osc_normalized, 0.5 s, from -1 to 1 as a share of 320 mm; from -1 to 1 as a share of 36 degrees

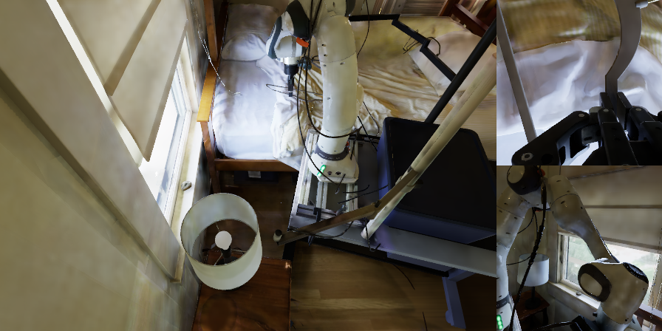R 230 -407 129, -14 19 -97, -13 97 21, 11. Camera 130 804 991, 17 -60 -78, -96 -27 0

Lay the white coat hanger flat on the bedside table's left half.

[0.001, 0.000, 0.000, 0.000, 0.000, 0.000, 1.00]
